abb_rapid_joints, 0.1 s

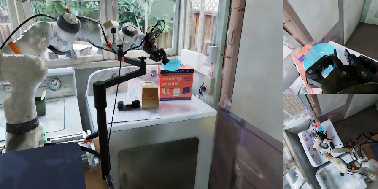R joints -26 63 -54 -59 -9 118 -80, 318 -760 279, -60 -57 -56, -57 80 -21, 31. Camera -921 -194 565, 89 -30 -34, -32 -95 0
MoveAbsJ [-26.4,63.3,-54.2,-59.3,-8.7,118.3,-79.9], vmax, fine, tool0;
g_MoveTo 30.6;

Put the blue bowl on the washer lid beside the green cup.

MoveAbsJ [-28.6,66.1,-53.7,-55.4,-8.0,118.0,-78.2], vmax, fine, tool0;
g_MoveTo 30.1;
